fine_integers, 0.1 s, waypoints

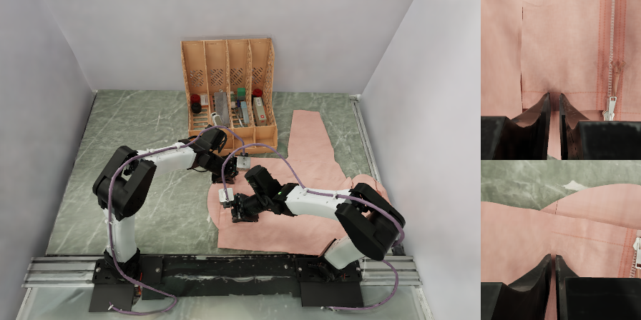R 157 -16 35, -10 75 -65, 99 12 -2, 5. L 297 -10 38, -5 -72 -69, -100 7 0, 7. Camera -169 -1 947, 52 -3 -86, -1 -100 3
15659,-1605,3525,-15968,-17791,-7120,481,29675,-1048,3754,16781,-17913,7156,732

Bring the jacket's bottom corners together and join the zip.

15832,-1534,3678,-15968,-17756,-7057,0,30141,-1137,3739,16773,-17963,7197,0
